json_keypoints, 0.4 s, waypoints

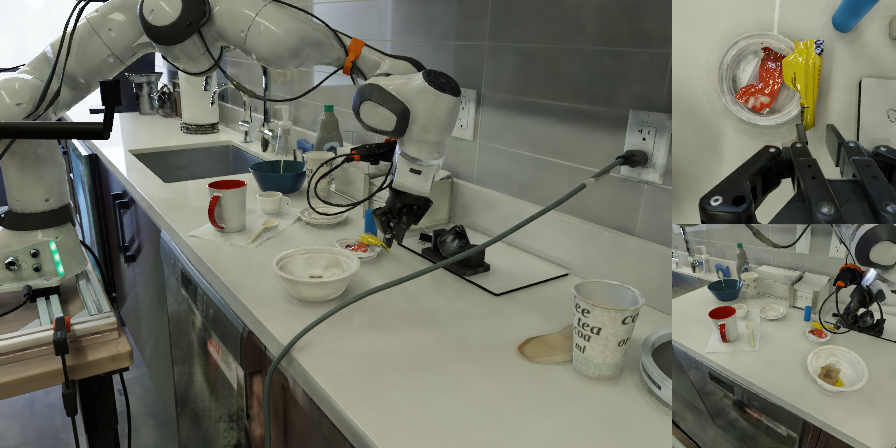R 601 -354 47, 3 39 -92, 100 7 6, 25. Camera -41 -1238 451, 47 82 -33, 87 -50 0
{"arm": {"points": [596.8, -400.3, 157.9, 578.4, -355.4, 45.9, 622.8, -352.2, 48.8]}}

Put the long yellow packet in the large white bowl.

{"arm": {"points": [593.3, -396.6, 133.4, 576.5, -352.9, 20.7, 620.5, -349.6, 24.1]}}
